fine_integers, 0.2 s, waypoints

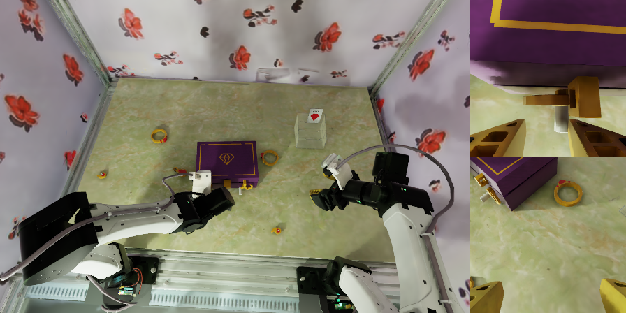R 242 -251 150, 44 54 -72, 77 -64 -1, 68. L 231 82 29, 61 0 -79, 10 -99 7, 31. Camera -21 -15 784, 47 2 -88, 6 -100 1
24216,-25128,14954,-23906,-11236,-9645,6766,23136,8227,2909,29317,1781,10035,3065

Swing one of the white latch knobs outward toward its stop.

24196,-25103,14954,-23902,-11236,-9642,6764,20606,9687,5263,30055,1713,10337,3026
